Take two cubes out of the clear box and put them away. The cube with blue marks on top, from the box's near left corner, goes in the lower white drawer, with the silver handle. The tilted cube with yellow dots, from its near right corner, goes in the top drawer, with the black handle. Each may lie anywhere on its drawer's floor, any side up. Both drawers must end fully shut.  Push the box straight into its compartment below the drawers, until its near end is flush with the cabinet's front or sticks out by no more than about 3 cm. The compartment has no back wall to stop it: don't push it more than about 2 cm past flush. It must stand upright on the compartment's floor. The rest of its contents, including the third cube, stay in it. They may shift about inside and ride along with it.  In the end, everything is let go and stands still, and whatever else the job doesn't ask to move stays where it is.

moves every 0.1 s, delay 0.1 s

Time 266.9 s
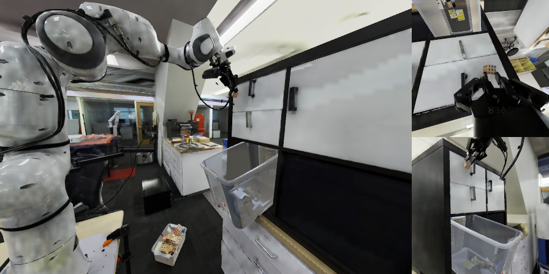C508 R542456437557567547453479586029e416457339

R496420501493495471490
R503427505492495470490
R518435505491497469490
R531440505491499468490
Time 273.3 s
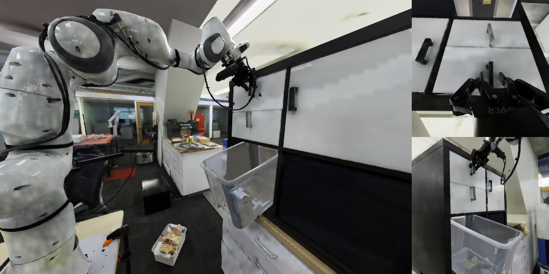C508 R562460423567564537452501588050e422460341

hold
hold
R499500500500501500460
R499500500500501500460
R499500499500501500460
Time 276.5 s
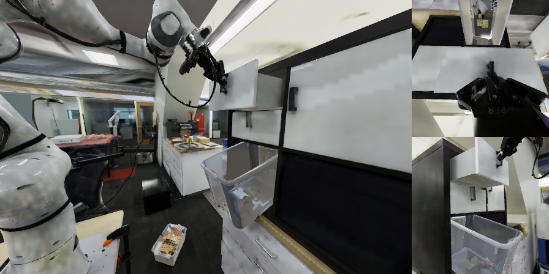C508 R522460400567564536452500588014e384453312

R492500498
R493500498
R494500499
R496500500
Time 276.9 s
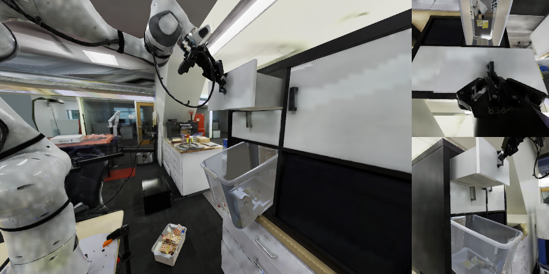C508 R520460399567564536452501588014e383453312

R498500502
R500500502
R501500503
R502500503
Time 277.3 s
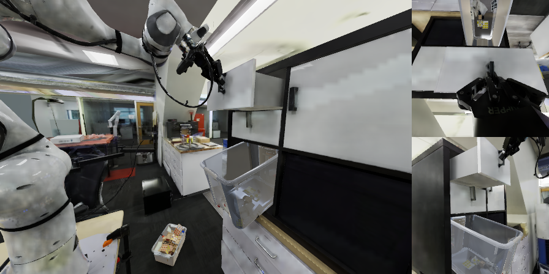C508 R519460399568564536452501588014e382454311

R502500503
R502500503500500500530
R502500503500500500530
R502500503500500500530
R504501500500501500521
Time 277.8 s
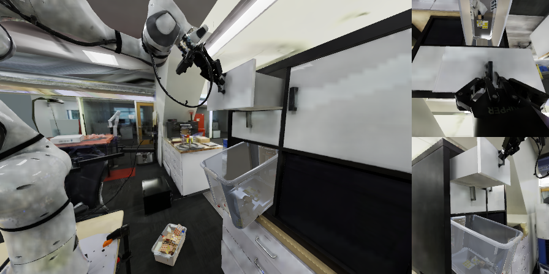C508 R518460400568564537452501587026e381454311

R506501497500501500513
R507501496
R507501496
R506501497
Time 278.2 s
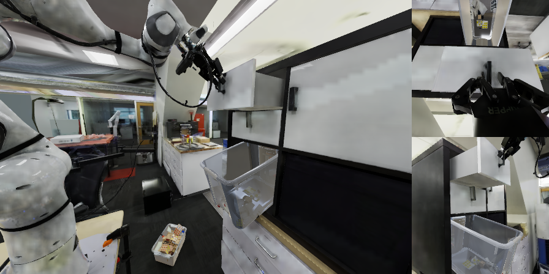C508 R518459400568564536452501588043e381454311

R505501499
R503501501
R502501501
hold
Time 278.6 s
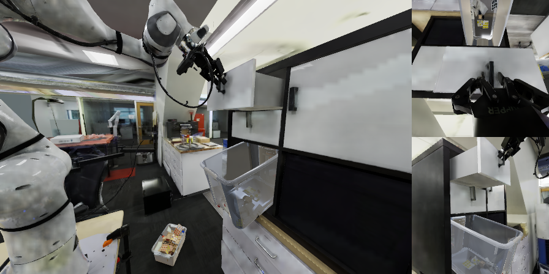C508 R520460399568564536452501588043e382454311

hold
R495515497497501504500
R490532494495503507500
R487552492492504511500
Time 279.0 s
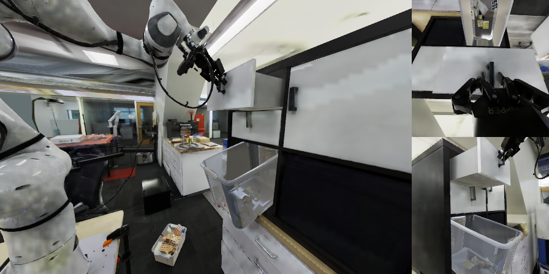C508 R520461399567565535453502588043e382454312

R484565492490505514500
R483571492490507514500
R483573491490508514500
R484576489491512514500
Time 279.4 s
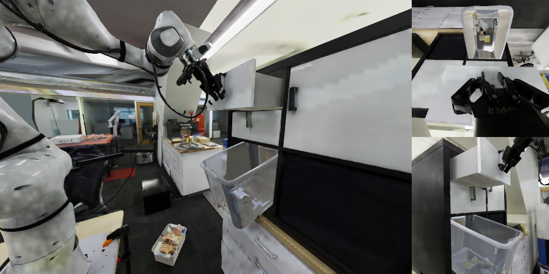C508 R517479397560576526456504590043e382453313

R485579486491515514500
R494582489493519512500
R502584493496521509500
R510588494498524508500
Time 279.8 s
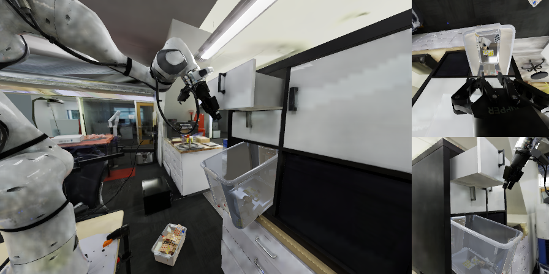C508 R515503395553584511470506595043e384453317

R516590495500525507500
R522588496502526506500
R527584498503526504500
R531582500505527502500
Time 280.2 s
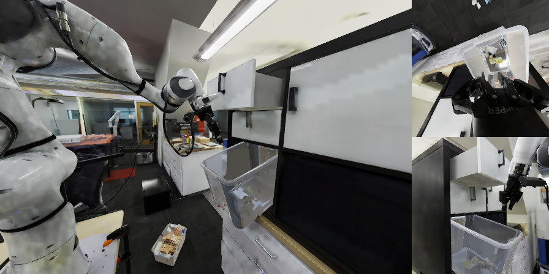C508 R520530393547588498495505600043e394452325

R533581502506527501500
R536582499508531501500
R541582497509534500500
R539576495508538501500
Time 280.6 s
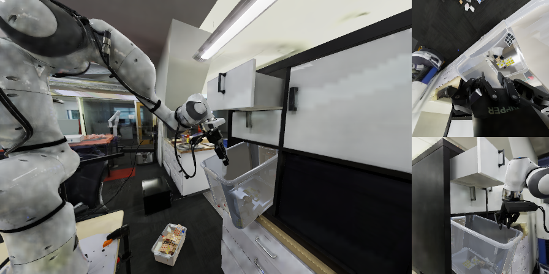C508 R528556391544589489524500597043e410455333

R536571494507541501500
R533558497509546503500
R531547498511550504500
R526537501510551505500
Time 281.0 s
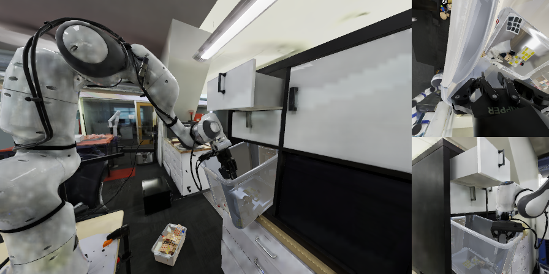C508 R537578388536591481562492578043e429463340

R521532503510551506500
R513534505507549507500
R507538506504548507500
R503546506500547507500
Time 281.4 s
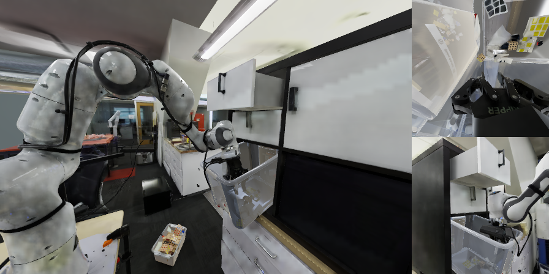C508 R544589386521595475592490537043e441472346

R501553506498547507500
R502550507497538505500
R504545507496529504500
R504529508498518502500
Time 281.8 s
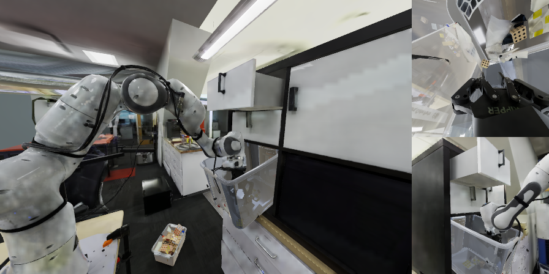C508 R544604385504595468600494495043e450483352

R504516508499511501500
R501503508500507502500
R498496507500505502500
R496494507500504503500
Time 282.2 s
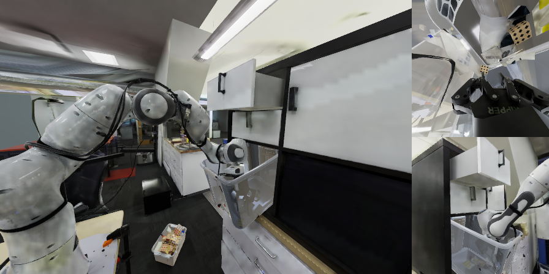C508 R547611386502594466599493485043e454491355

R494495507501503503500
R493496506501502503500
R493497506501502503500
R494497505
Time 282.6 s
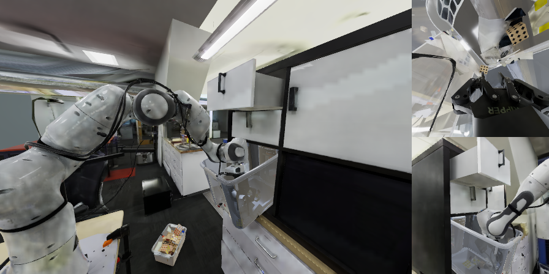C508 R547610386501594467598493483043e454491356

R496498503
R498499501
hold
hold
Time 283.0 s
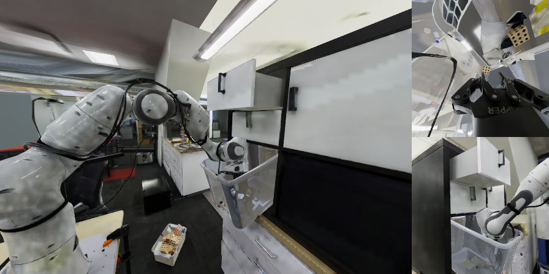C508 R545610388499594467598495482043e454491357

hold
hold
hold
hold
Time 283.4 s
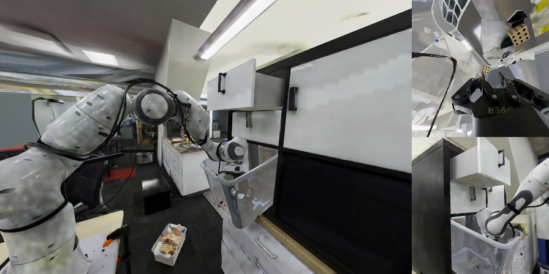C508 R545610387499594467598495482043e454491357

R499508498499502501500
R498515497498504501500
R498520496497506501500
R498523496497507501500
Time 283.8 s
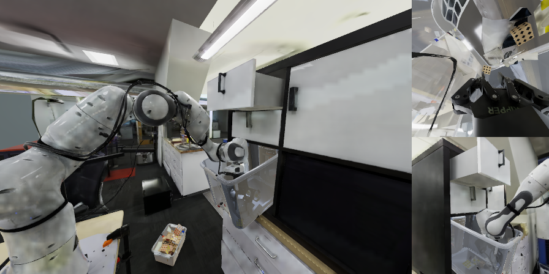C508 R545611387497594466598496481043e454492357

R499521497497507500500
R499519498497507500500
R499515498497507500500
R499512499497506499500
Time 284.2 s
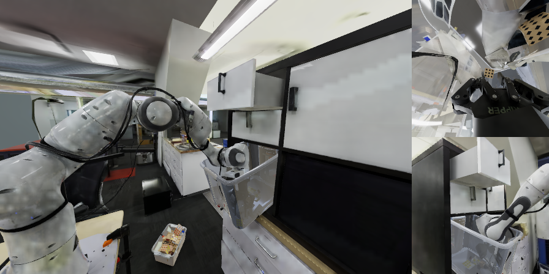C508 R543618385493593464597498477043e456496358

R500510499497506499500
R501509500497506499500
R502508500497506498500
R503507500498506498500
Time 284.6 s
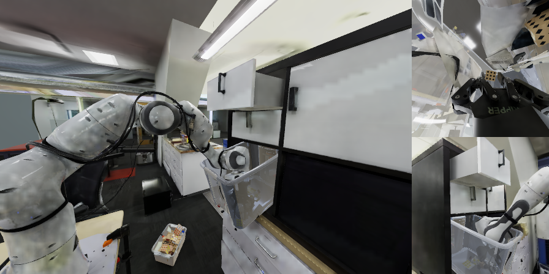C508 R543621384491592463596498474043e458499359

R502506499498505498500
R502505498498505498500
R502503499498504498500
R501502500498504498500e498504507
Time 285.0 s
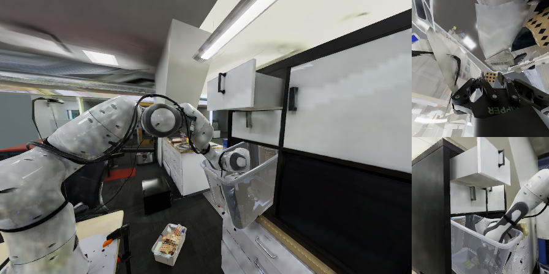C508 R543623384491592462596498471043e458501360

R501501501498503498500e497503507
R501500501498503498500
hold
hold
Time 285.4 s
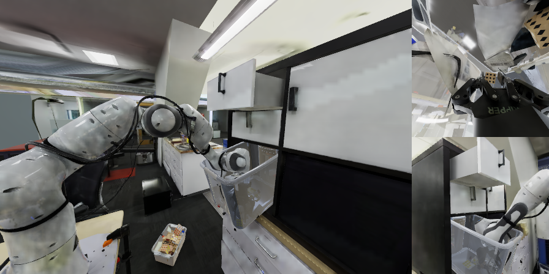C508 R543623384491592461595497470043e458502361

hold
hold
hold
hold
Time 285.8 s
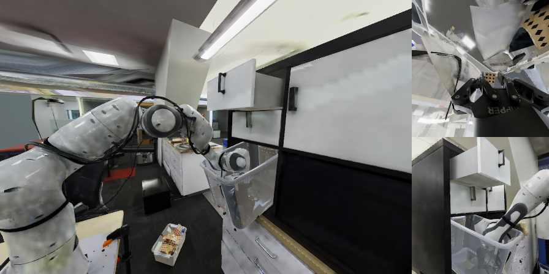C508 R544624384491592461595496468043e458502361

hold
hold
hold
hold
R499500500500500500460
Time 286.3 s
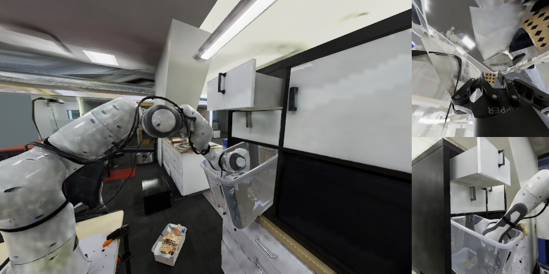C508 R544624384491591461595495468043e458502361

R499500500500500500460
R499500500500500500460
R499500500501500500468
R499501500501500500474
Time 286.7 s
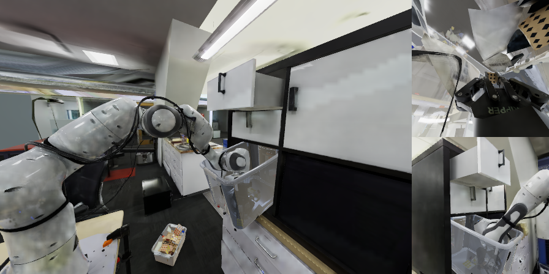C508 R544623384491591461595495468025e458502361

R499501500501500500474
R499501500501500500474
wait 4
R502491508505498498490
R504481516510496496490
R505473519512494495490
R502466518512492494490
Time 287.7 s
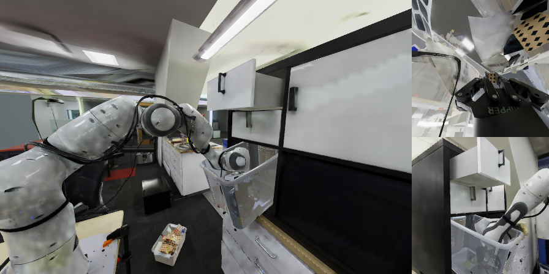C508 R545622386494593464595494468025e457500361

R497468511509493496490
R494472505506494497490
R492481501504496499490
R493489499502496500490
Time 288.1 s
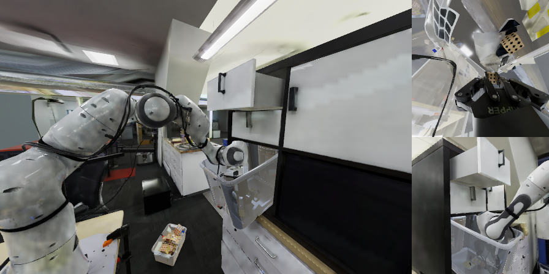C508 R547615391501596472596491472025e454493359

R495494498501497501490
R496495498501497501490
R498495499501497500490
R498494499501497500490
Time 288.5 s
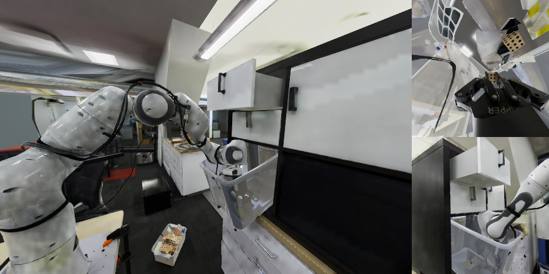C508 R545614390501596473596491472025e453491358

R499494499
R499495499
R500496499
hold
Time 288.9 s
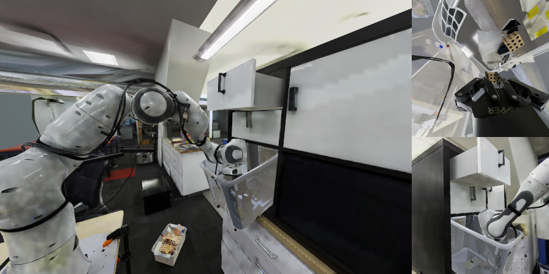C508 R545613391501597474596492474025e453490357

hold
R501502499
R501502499
R501501499
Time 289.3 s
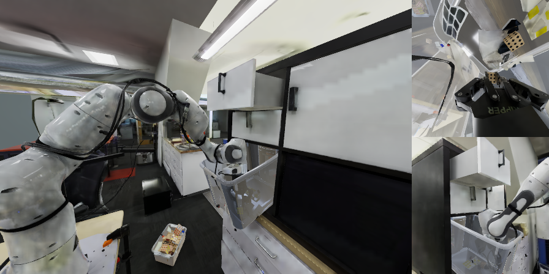C508 R545612390501596474596492475025e452490357

hold
hold
hold
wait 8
R505476504500487495490
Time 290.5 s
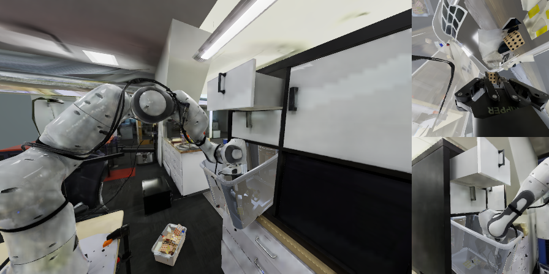C508 R545612390502596473596491475025e452488357

R508451508500474490490
R501423508499460486490
R490403505497452484490
R473403500495454487490
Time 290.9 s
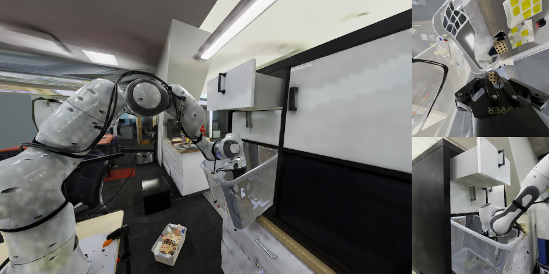C508 R552600393520595476598479500025e447482354

R459412496494459489490
R452428492494467493490
R450440491494474495490
R450448483494482498490
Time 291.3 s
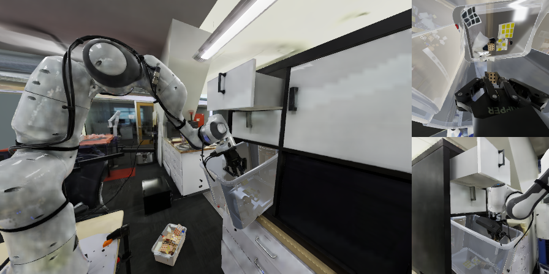C508 R545574395541590484586467538025e431465345

R452450477494487499490
R451438475497492500490
R448426475500496500490
R450417474503499500490
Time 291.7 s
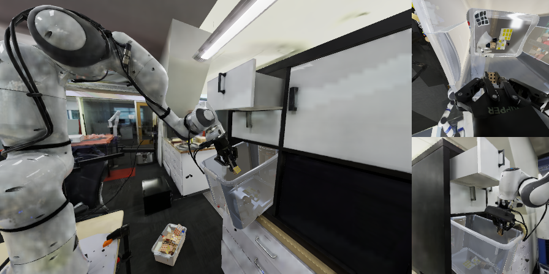C508 R535557391546587486580465549025e415457336

R452414474506501501490
R460419477508503501490
R468425482510504501490
R473435487511505502490
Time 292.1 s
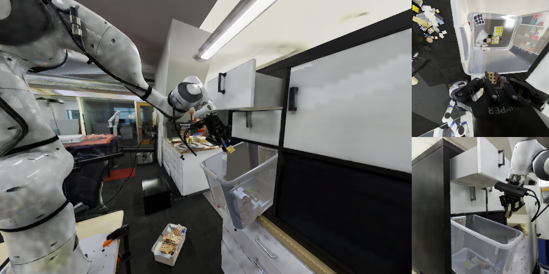C508 R525530384550586490580459545025e397452324

R475442491512506503490
R478443494515508504490
R481441496517510504490
R482429498521512504490
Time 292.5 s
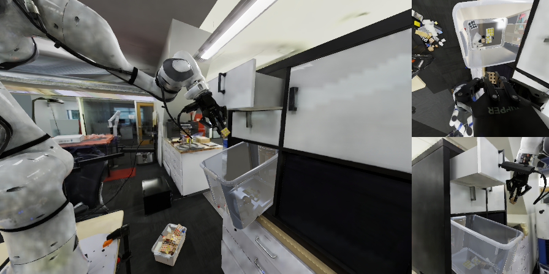C508 R519511381551586497582453532025e386453317

R483419499524514504490
R485413501526515504490
R488412502526515503490
R495416506526514504490
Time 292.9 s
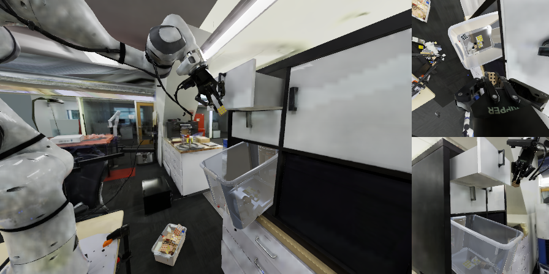C508 R515487379552585509585447509025e380454312

R500421510526514504490
R506421514525513504490
R509418517525513503490
R517416523525513502490
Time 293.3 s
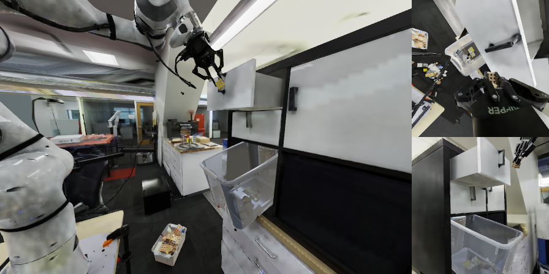C508 R514461379556580522583447482025e380454311

R525416527526513502490
R542428535525513502490
R558440541524513502490
R572478549518512507490
